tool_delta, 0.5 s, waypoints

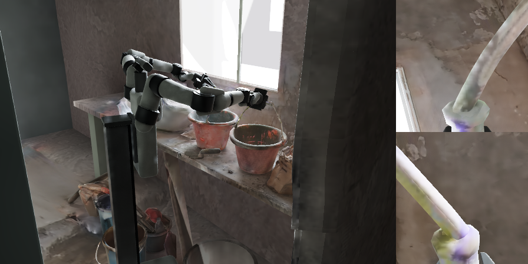R 338 467 1710, 53 43 73, 32 -90 30, 15. L 91 456 2004, 87 45 -22, -44 89 8, 15. Camera 827, 0 34 94, 100 0 0

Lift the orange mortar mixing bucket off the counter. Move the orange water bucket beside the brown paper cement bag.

R502513495497502499485 L501480495505500502485
